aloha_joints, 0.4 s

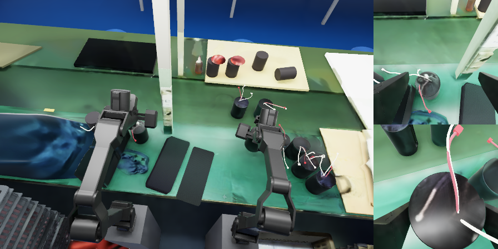R joints -7 84 63 -35 5 8, 371 -282 139, 55 -15 -82, -28 -96 -1, 72. L joints -1 70 72 -45 0 0, 348 218 261, 74 -2 -68, -2 -100 0, 86. Camera -126 -8 934, 55 4 -83, 10 -100 2
[-0.016, 1.222, 1.265, -0.789, 0.007, 0.004, 1.00, -0.114, 1.457, 1.099, -0.614, 0.089, 0.141, 0.84]

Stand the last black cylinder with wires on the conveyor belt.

[-0.016, 1.222, 1.265, -0.789, 0.007, 0.004, 1.00, 0.050, 1.773, 1.414, -0.590, 0.035, 0.071, 0.52]
